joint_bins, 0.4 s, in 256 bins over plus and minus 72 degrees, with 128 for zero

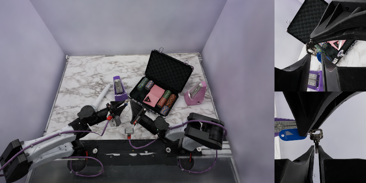R joints 66 83 12 84 11 -99, 206 -10 223, 57 79 21, -20 -12 97, 7. L joints -50 52 20 31 16 45, 203 29 217, 39 -92 -2, -65 -26 -71, 19. Camera -124 -47 905, 50 1 -86, -2 -100 -2

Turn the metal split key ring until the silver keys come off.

128 127 128 127 127 128 0 133 127 130 126 134 100 19
